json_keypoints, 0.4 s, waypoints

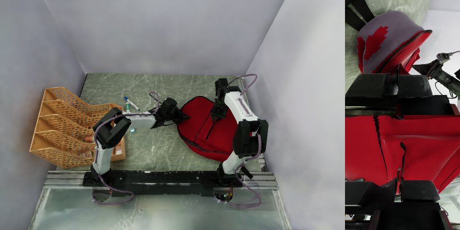R 302 -280 120, 16 -9 -98, -42 -91 1, 8. L 334 -131 90, 50 -67 -55, 33 -44 84, 0. Camera -185 -18 960, 52 -2 -85, 0 -100 3
{"right": {"points": [282.8, -269.7, 238.1, 308.0, -267.3, 120.0, 295.9, -293.1, 120.3]}, "left": {"points": [273.9, -51.2, 156.0, 337.8, -135.5, 98.4, 331.1, -126.7, 81.7]}}

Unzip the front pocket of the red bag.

{"right": {"points": [322.5, -287.3, 233.9, 345.3, -287.3, 115.7, 337.4, -305.6, 115.9]}, "left": {"points": [269.4, -44.3, 139.1, 328.5, -124.2, 71.3, 320.9, -114.2, 55.7]}}
